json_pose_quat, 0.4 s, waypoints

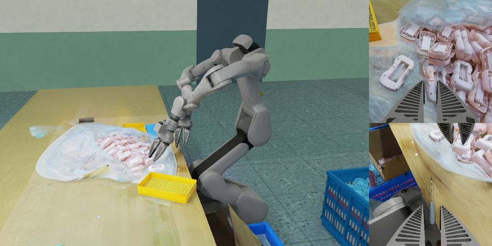R 362 -54 21, 29 37 -88, 79 -61 0, 36. L 564 69 34, 51 -1 -86, 41 -88 25, 29. Camera 964 1688 839, -32 -88 -34, -94 34 0
{"right": {"position": [0.362, -0.054, 0.021], "rotation": [0.106, -0.870, -0.430, -0.218], "gripper": 0.036}, "left": {"position": [0.564, 0.069, 0.034], "rotation": [0.069, 0.935, 0.237, 0.256], "gripper": 0.029}}

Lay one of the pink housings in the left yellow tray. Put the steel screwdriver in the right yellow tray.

{"right": {"position": [0.361, -0.054, 0.020], "rotation": [0.108, -0.869, -0.432, -0.217], "gripper": 0.023}, "left": {"rotation": [0.070, 0.936, 0.236, 0.254], "gripper": 0.017}}
